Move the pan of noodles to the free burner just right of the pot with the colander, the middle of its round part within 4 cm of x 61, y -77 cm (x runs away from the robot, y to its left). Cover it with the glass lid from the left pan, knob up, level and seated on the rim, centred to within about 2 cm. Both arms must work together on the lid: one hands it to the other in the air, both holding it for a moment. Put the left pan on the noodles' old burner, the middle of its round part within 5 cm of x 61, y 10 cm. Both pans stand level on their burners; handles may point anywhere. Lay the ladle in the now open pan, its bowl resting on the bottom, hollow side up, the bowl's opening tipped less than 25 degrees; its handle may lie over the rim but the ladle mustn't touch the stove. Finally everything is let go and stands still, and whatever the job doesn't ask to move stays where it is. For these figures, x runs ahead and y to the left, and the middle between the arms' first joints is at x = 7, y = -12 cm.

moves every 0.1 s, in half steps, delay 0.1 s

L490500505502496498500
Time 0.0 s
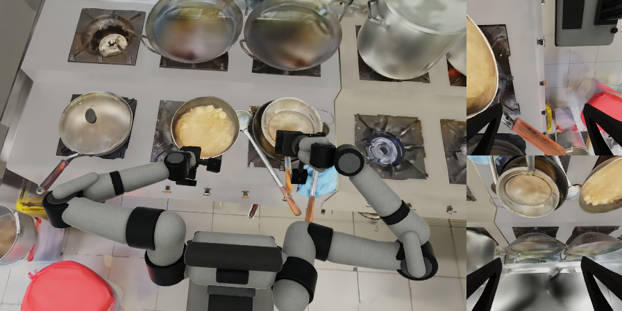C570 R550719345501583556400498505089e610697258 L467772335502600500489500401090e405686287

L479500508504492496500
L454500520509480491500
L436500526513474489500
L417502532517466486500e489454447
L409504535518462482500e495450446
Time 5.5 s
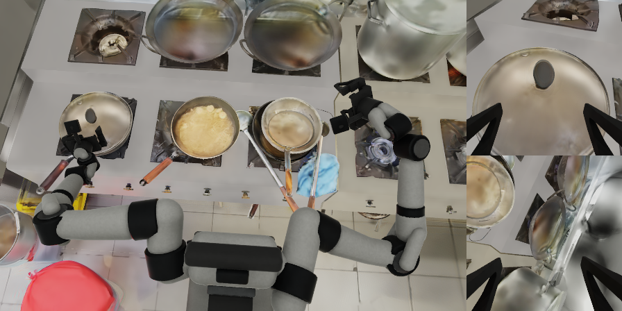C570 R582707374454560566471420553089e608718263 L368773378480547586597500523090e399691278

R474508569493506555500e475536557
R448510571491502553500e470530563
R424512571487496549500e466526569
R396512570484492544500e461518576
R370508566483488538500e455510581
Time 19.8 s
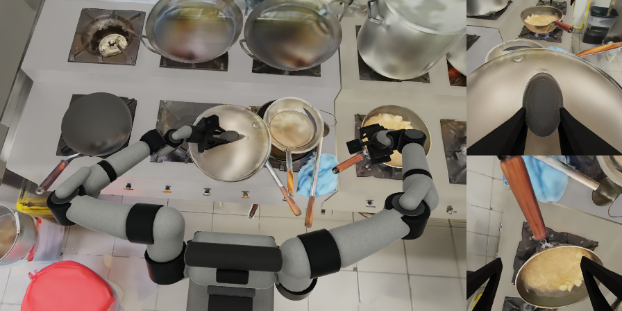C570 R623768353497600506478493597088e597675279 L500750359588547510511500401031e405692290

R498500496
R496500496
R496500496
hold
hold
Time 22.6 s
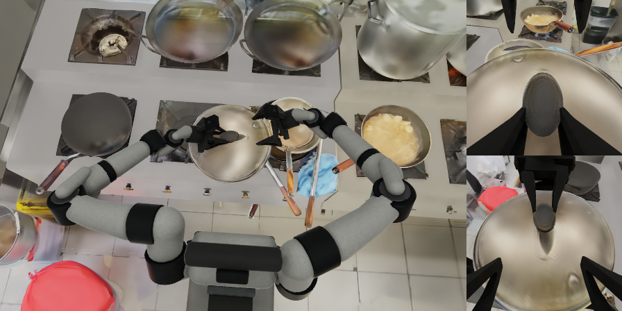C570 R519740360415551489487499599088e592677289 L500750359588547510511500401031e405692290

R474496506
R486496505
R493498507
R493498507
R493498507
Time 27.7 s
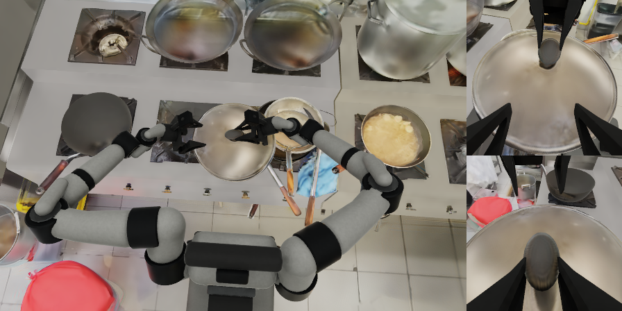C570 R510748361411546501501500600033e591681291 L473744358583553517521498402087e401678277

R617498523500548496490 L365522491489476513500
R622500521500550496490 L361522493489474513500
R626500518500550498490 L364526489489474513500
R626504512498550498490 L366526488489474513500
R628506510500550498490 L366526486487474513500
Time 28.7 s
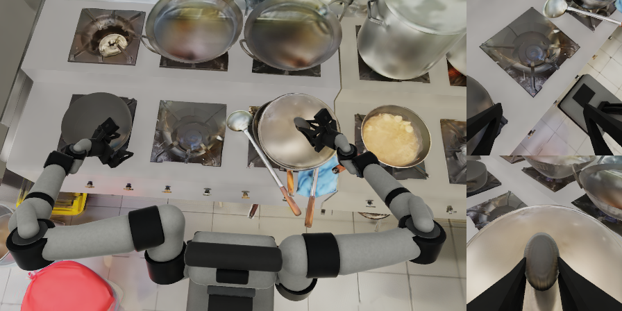C570 R568747369442546568576500565033e601673266 L404757355553576537566491425090e402669266

R628528496498550498490 L369528490483468516500
R634532495498552496490 L371528490483468516500
R634534495498550496490 L375530492485470515500
R630542494498548496490 L374530490483470516500
R628544494498550498490 L374532488483468516500
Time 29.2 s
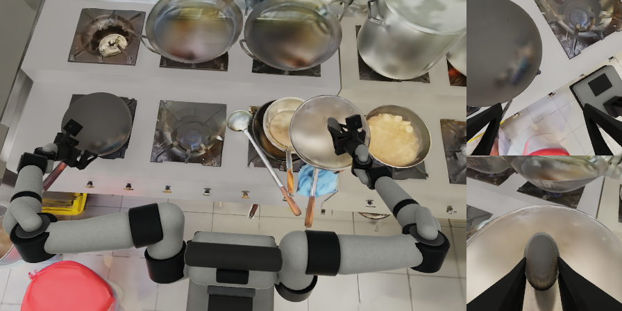C570 R594753369471546584595501532033e603674263 L373763353531587540584495447090e401673270

R612540496500544498490 L390528488485472513500
R594536497500536496490 L407528489487476513500
R560528500500524496490 L439522494491486509500
R538520500500514498490 L463516495492492505500
R520508502500506498490 L486510497496496500500
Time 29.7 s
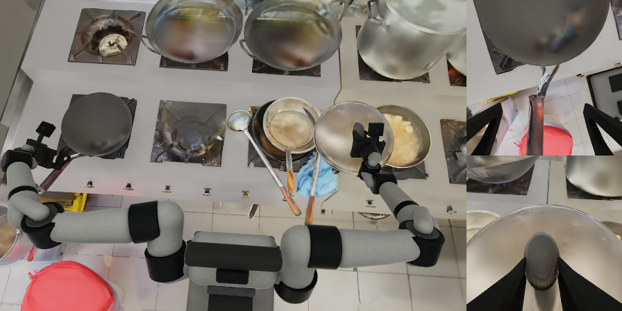C570 R616761369499547588600501500033e604679265 L347768351511593535594501466090e399681277

R516502500 L498504498
R514500499
R514500499
R514500499
R510500499
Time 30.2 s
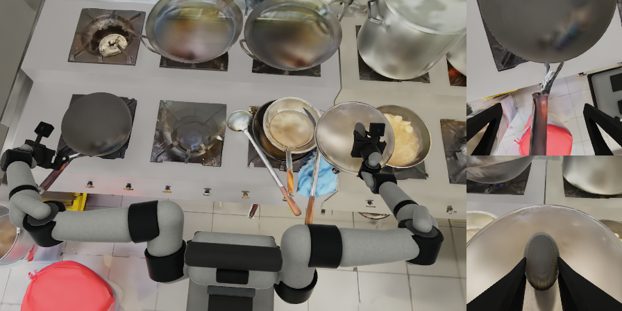C570 R618761369501547588600501499033e604679266 L346768351511593535594501467090e399682278

hold
hold
hold
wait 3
R510500503500502500490 L500512500498502500470
R521502506500506500490 L498522500498502500470
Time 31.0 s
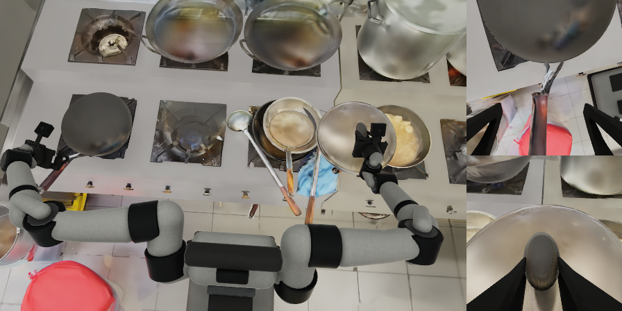C570 R619761369501547588600500499033e604680266 L347768351511593535594501467083e399683278

R547504510500512500490 L496546500500504500483
R565510512500518502490 L496562500500508500500
R547510508500512502490 L498548500500506500500
R541512506498510502490 L502544500
R551512511498514502490 L496544500502506500500
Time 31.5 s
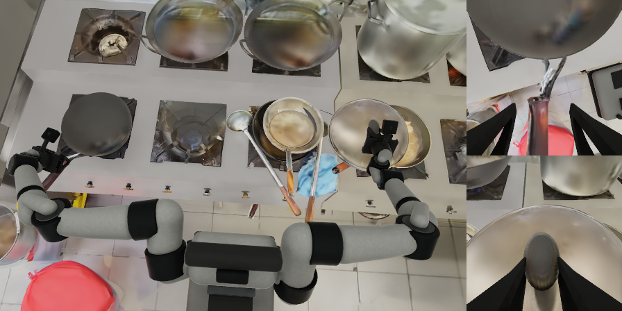C570 R631762372511546588599499488033e604683270 L347780350513593533593500464059e399691281

R568510518500518502490 L492552497502506502500
R568514516500516502490 L499556492500504500491
R566524514500516504490 L501548494500502500491
R559528513500516504490 L496534496500502500495
R555534513498516504490 L494524497
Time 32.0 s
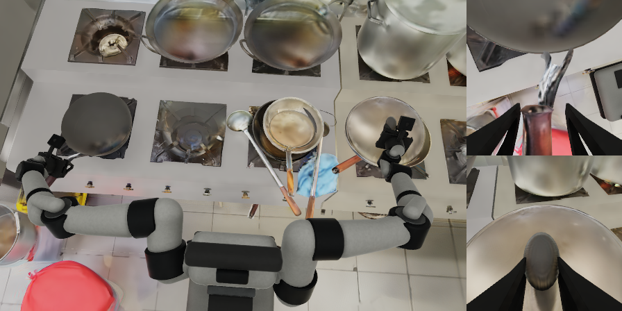C570 R648764376524545586596499473033e603689276 L345790349514593533593500463049e399698284

R552538515498516504490 L498520496
R547536512498516502490 L500518498
R541548510498512504490 L500512500
R541556510500512504490 L504514498
R524544504498508502490 L504514498
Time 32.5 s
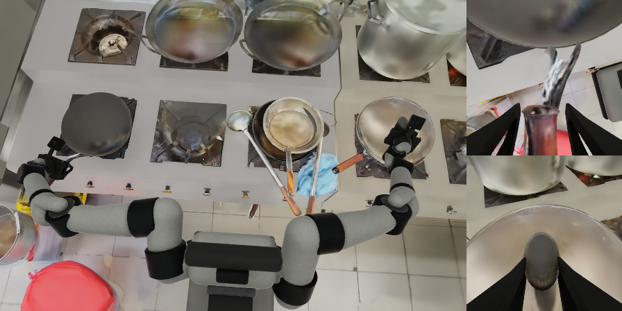C570 R663772380537544582591500459033e600700285 L344793348513593533593500463049e400701285

R506548501 L504512500
R505548508498500502490 L506510499
R506544503 L508508501
R494550499 L508508501
R490538501 L506506501
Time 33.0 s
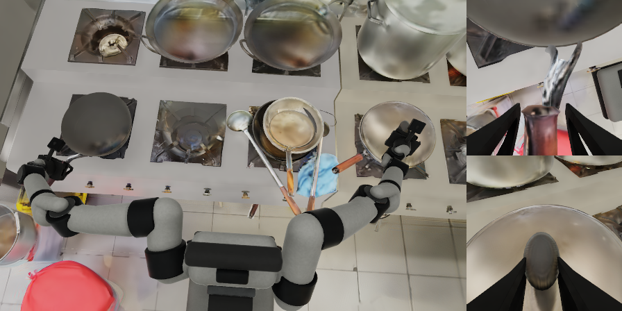C570 R668783380540545580589500455033e593711294 L343794348513593533593500463049e400702285

R490526503 L504506502
R492516503 L504504502
R492518499 L504504502
R492516499498496502530 L502502502502500500460
R492514499498496502530 L502502500502500500460
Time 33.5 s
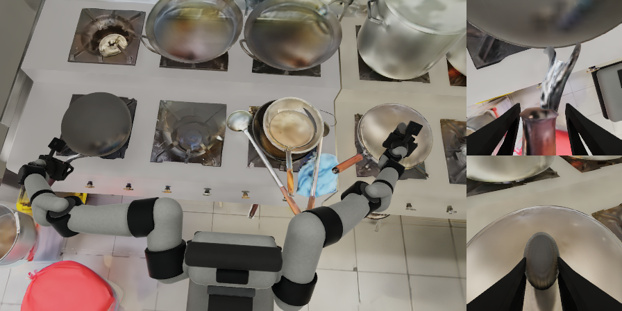C570 R668785380541544580589500455034e591715297 L344794348513593533593500462042e400702285

R490512499498496502527 L502500500500500500466
R490516497496496502508 L502500500500500500475
R490516497496496502500 L502500500500500500474
R490516497496496502500 L502500502500500500474
R491514495
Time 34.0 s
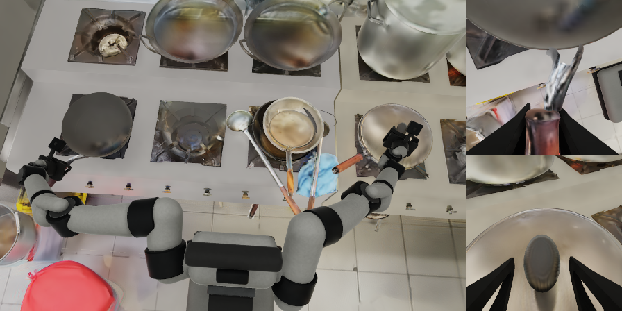C570 R668785381540544580589500455061e591715296 L344794348513593534593501462027e400702285

R491504493500496500500 L500496500
R493490491506494499500 L502494500
R496456476513494493500 L500480502
R496434462517492490500 L498468502
R490416439517494492528 L496448502
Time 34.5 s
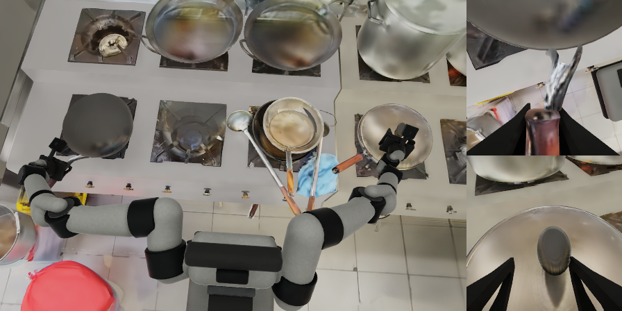C570 R662784378534540585593501462061e594711291 L345794347514593533592500461027e399700284

R493402422515498493528 L493428507
R493406422509500493517 L485416513506498503490
R491412430506502495500 L480406522510498503490
R493438450504502498500 L481414530512498503490
R497458468 L483428530510498503490
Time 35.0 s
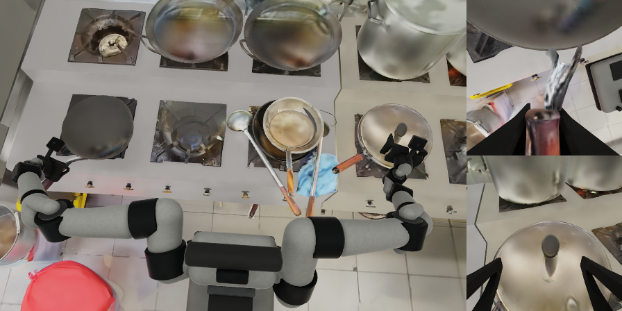C570 R657762362532530590594501466088e604690272 L346784345514595529592498461027e399692281

R500482482 L488452523508498501490
R497496492 L490462519508498501490
R501502494 L490464521508498501490
R501504494 L488464521510498503490
R501504494 L486462523510498503490
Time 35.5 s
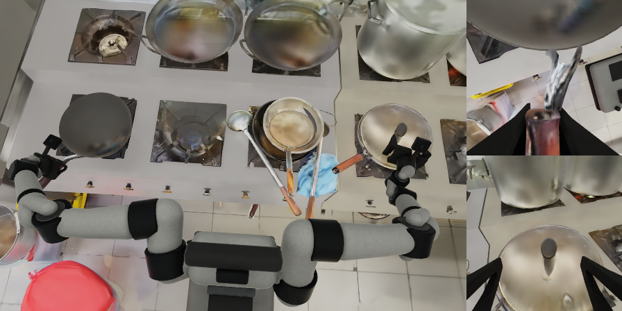C570 R656760361532529590594501466088e604686269 L346783344515595528592497461027e399690280

R501504494 L486460525510500503490
R500502496 L488466523510500503490
L491476515506500501490
L494492505
L496500500
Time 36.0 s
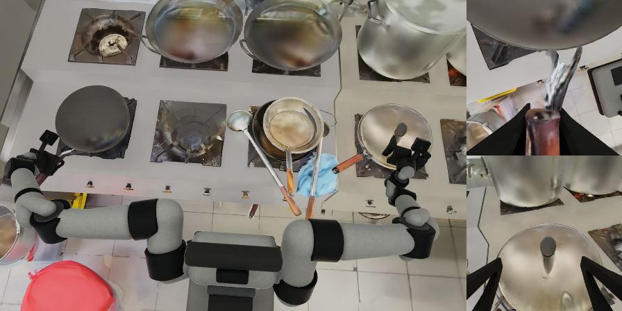C570 R656760360532530590594501466088e604686269 L345778348514593533592500461027e399689280

hold
hold
hold
hold
hold
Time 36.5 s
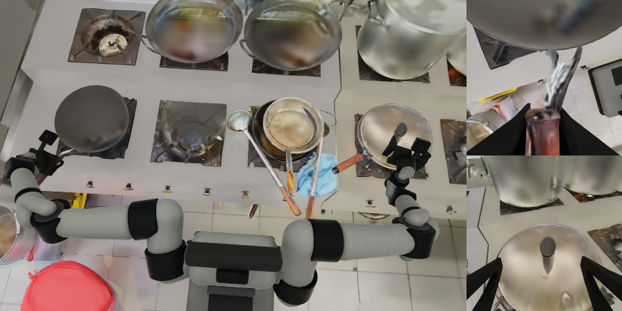C570 R656760360533530590594501466088e604686269 L345778348514594533592500461027e399688279

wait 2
L514500501500502500490
L528500503500506500490
L565498512502512500490
L588496522504516502490
L615492527504522500490
L625490530502524500490
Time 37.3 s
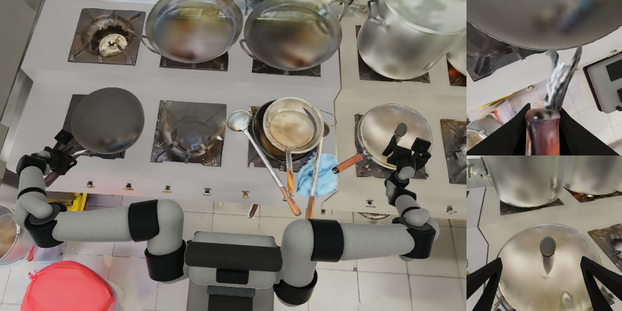C570 R656760360533530590594501466088e604686269 L359779349517594530588499452027e399684277

L631494530502524500490
L632500532502526502490
L630504534502528502490
L632510538502528502490
L626518534502524500490
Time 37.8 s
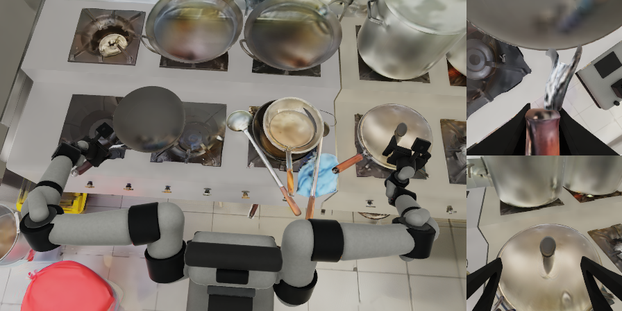C570 R656760360533530590594501466088e604686269 L394779357523594525574500433027e400680276

L621526529502522498490
L594540517502516500490
L571548507502510500490
L542552500
L530554495
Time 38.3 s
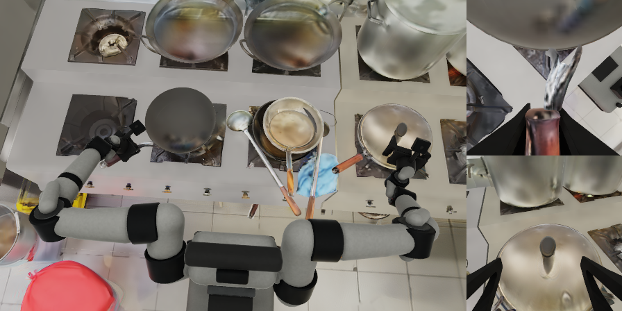C570 R656760360533530590594501466088e604686269 L413787362527593524566500425027e400686281

L518546494
L512536497
L510522499
L512514503
L514508505504504500530
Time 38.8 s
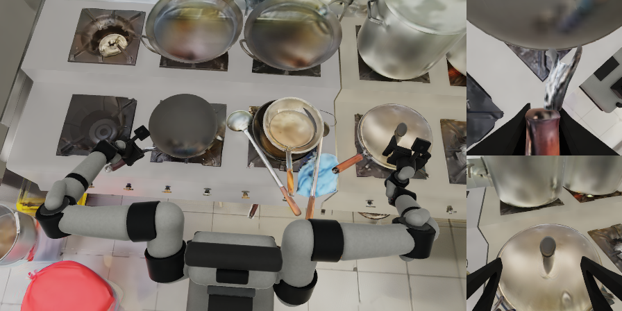C570 R656760360533530590594501466088e604686269 L414793361526594522567499426027e401690283

L516506504504504500530
L512508499500504500526
L508522481496502500507
L508524479
L508524477494502501500
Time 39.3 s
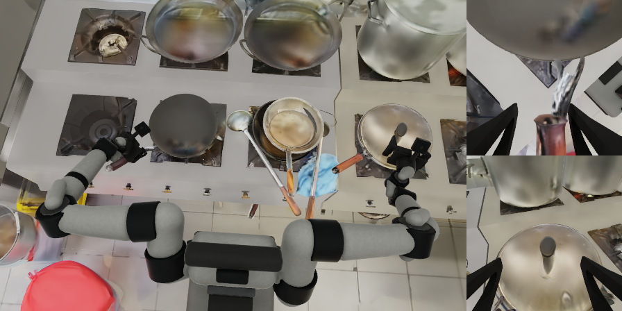C570 R656760360533530590594501466088e604686269 L415791364527593526566502425055e401690283

L506518483
L507506489
L506492495
L506468501
L505450508
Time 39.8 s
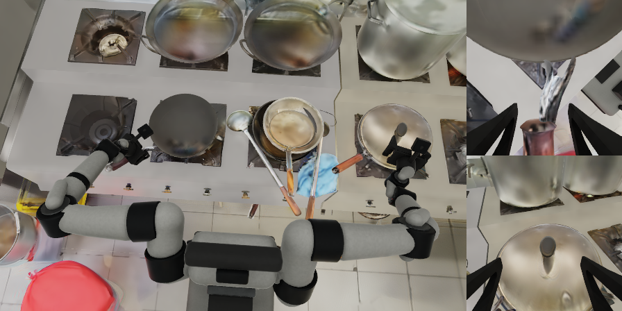C570 R656760360533530590594501466088e604686269 L418791363527593524565501424056e401688282

L505424510
L507410505
L502410504500498498535
L498422502498498498535
L496444498498498500522
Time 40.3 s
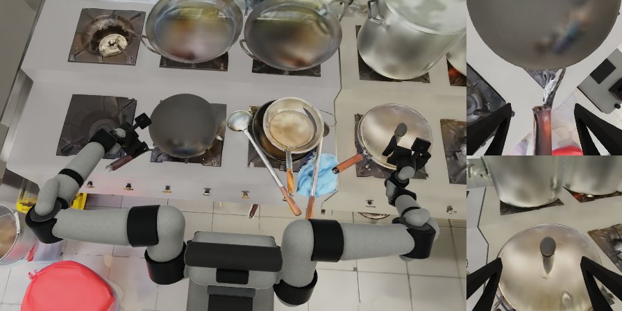C570 R656760360533530590594501466088e604686269 L419772365527593524565501424087e401680279

L500460500
L502480496
L500492496
L500498496
L500498496
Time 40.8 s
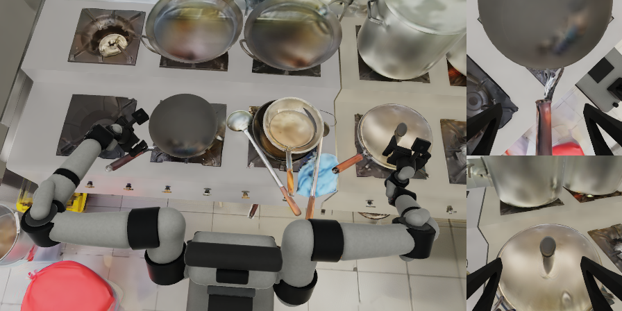C570 R656760360533530590594501466088e604686269 L419767365526593525565502424090e401677277

L500498496
L500498496
hold
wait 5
L511502491497498494500
L523506484495496490500
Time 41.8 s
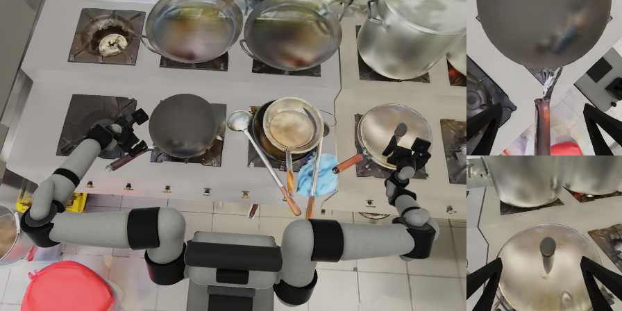C570 R656760360533530590594501466088e604686269 L419767364527593524566500425090e401677277

L551514463492492483500
L572522449490486475500
L590534435489480467500
L598538435489476465500
L608546434486474463500
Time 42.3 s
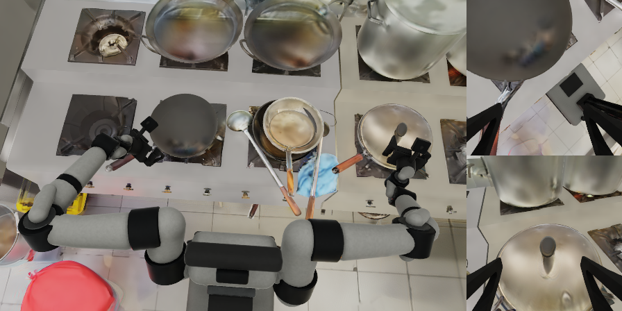C570 R656760360533530590594501466088e604686269 L439771352548585521572475436090e401677275

L613546439488472463500
L613548443488472463500
L615552443486472463500
L616554451486470463500
L620556449486470463500
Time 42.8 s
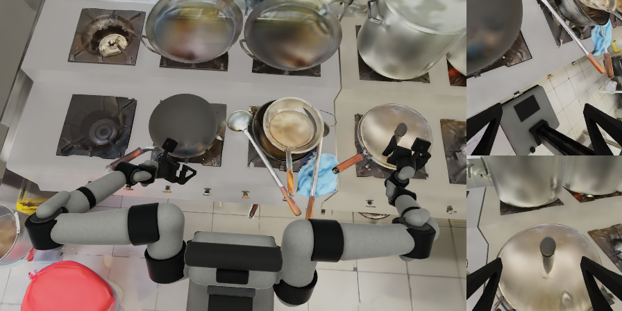C570 R656760360533530590594501466088e604686269 L468782338568568528572444459090e400687276

L620558451485472463500
L622560450484472461500
L622562454484472461500
L618568451483474463500
L616568453483474463500
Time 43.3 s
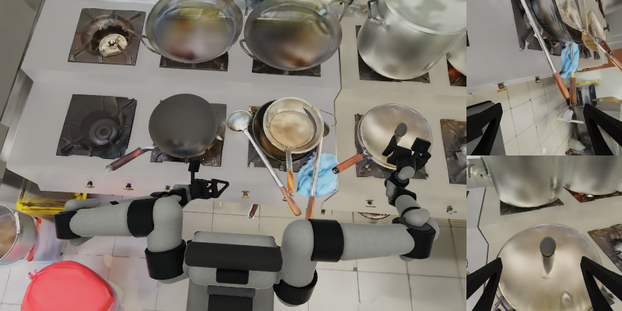C570 R656760360533530590594501466088e604686269 L496794329580547538557420480090e403710281

L620566453483476463500
L622566452485480465500
L623562458489480467500
L623560458491482471500
L622558454491486473500
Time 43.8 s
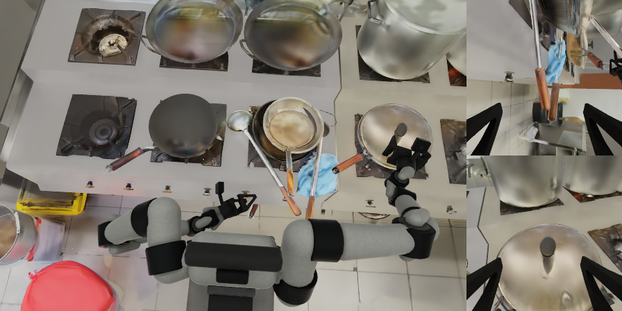C570 R656760360533530590594501466088e604686269 L524811319583529548533406499090e418742277

L611548459496490478500
L597542467499490484500
L568528478499494490500
L545518484499496494500
L520508494
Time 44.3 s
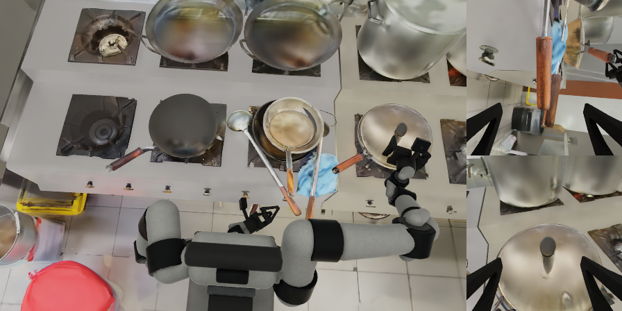C570 R656760360533530590594501466088e604686269 L548821310583518553518402505090e438760268

L506506497
hold
hold
hold
L506504503502500500470
L513506507502500500470
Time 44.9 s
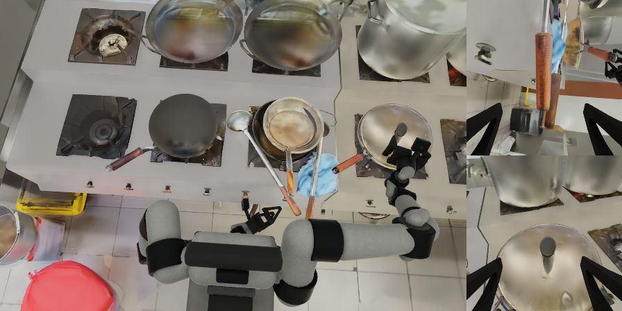C570 R656760360533530590594501466088e604686269 L548822310583518553518402505084e440762268

L528506515502500498483
L540504520
L553504525502502496500
L561506528502504496500
L557506527
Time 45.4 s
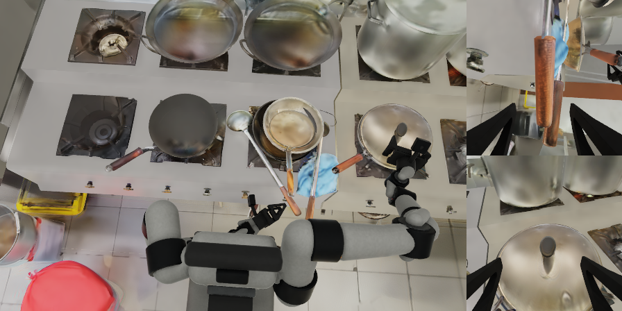C570 R656760360533530590594501466088e604686269 L558825316583516553517401503059e449764270

L551500525
L538500519
L529502513
L519502508
L513502505
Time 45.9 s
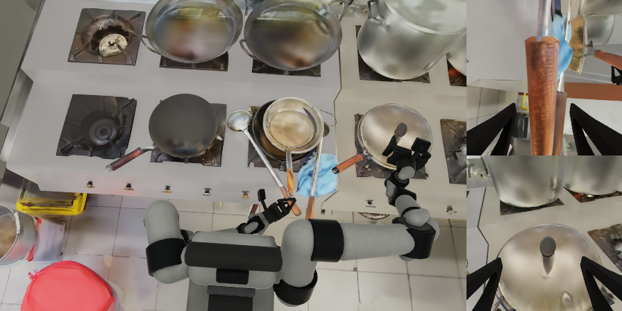C570 R656760360533530590594501466088e604686269 L566825321583515553516401503059e458765272

L506502501502502498460
L504502498500502500460
L502502496500502500460
L502500496500502500476
L502502498500502500485
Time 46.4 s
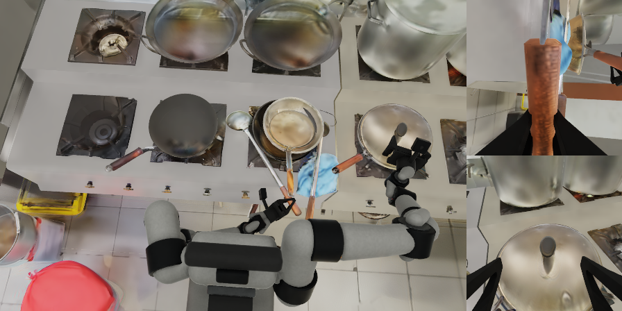C570 R656760360533530590594501466088e604686269 L567825321583514553515401503016e460765273

L502500498500502500485
L502500498500502500485
L497498494
L491498493500504500490
L479494490500506500490
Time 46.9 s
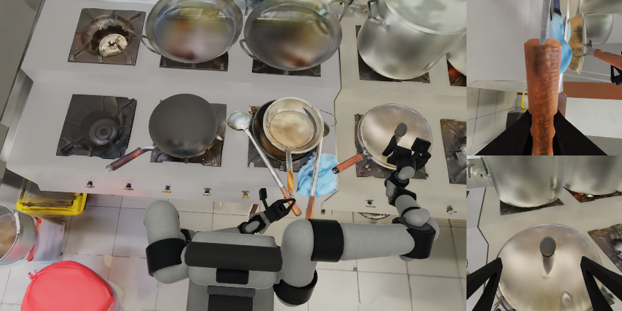C570 R656760360533530590594501466088e604686269 L567825321584514552515401502016e459765273

L471490491500508500490
L479490492500506500490
L484490496500504500490
L488486497500504500490
L488488497
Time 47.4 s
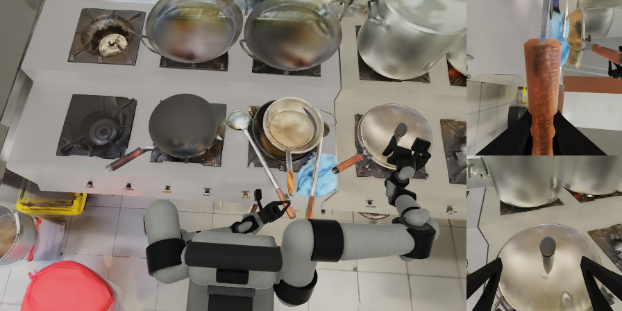C570 R656760360533530590594501466088e604686269 L561824318587514548515401502016e452764273

L488492499502504500490
L490490499
L494490501
L496488500500502500490
L496488502
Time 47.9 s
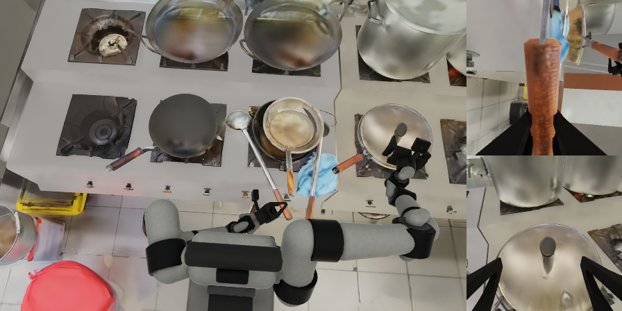C570 R656760360533530590594501466088e604686269 L558824317588515545516401502016e448763273

L494488503502502498490
L496490504
L500490504
L503490506
L505488506
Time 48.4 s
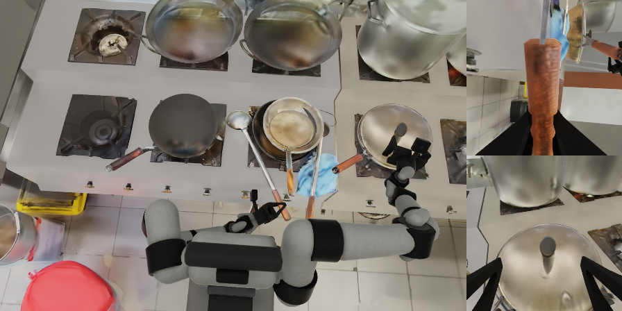C570 R656760360533530590594501466088e604686269 L557824316588515545516401502016e447763274

L505488506
L502490504
L500496502
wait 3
L490496499500504500490
L480494496500506500490
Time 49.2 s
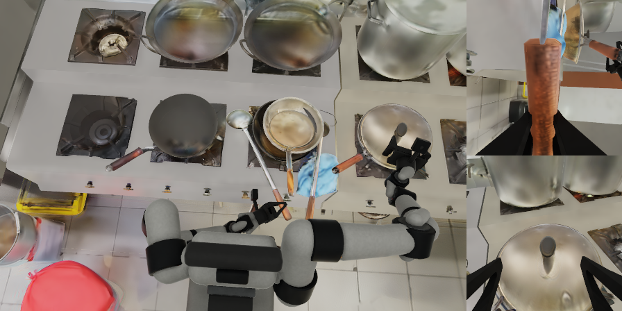C570 R656760360533530590594501466088e604686269 L557822317589514544515401502016e446762274

L455492490502514502490
L434492482500518500490
L416498480500522502490
L408506483500524502490
L418516486500522502490
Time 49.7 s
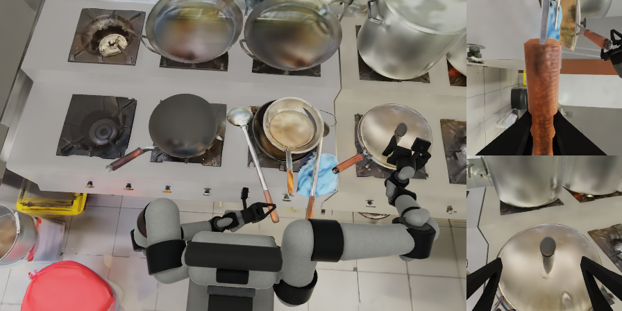C570 R656760360533530590594501466088e604686269 L544820313594514531515401499016e434756277

L431524492500518502490
L455526496500512500490
L468528499502508502490
L482522504
L492516501
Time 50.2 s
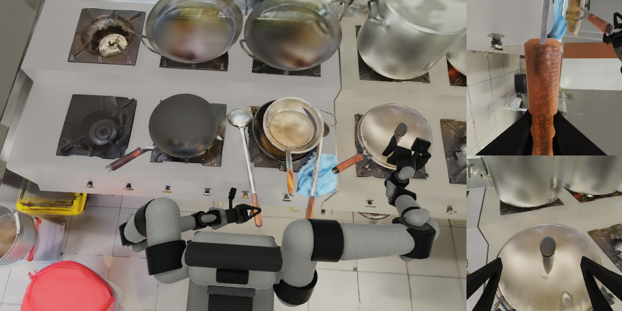C570 R656760360533530590594501466088e604686269 L531825311597514519515401497016e428751280

L498510500498502500539
L498508498498502500539
L496508496498500502533
L496508498498500502512
L494510499
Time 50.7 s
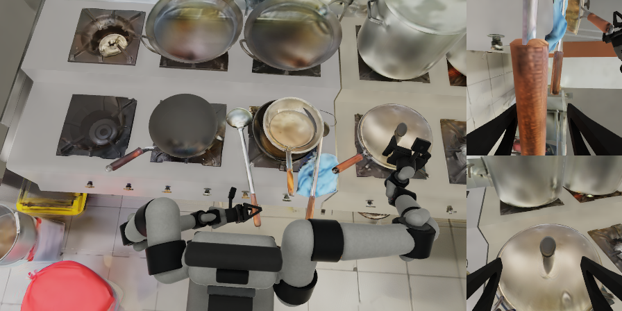C570 R656760360533530590594501466088e604686269 L531825311597513519514401497054e428751281

L494510499
L496510496
L498508496
L498504498500496500506
L500500498502490496506
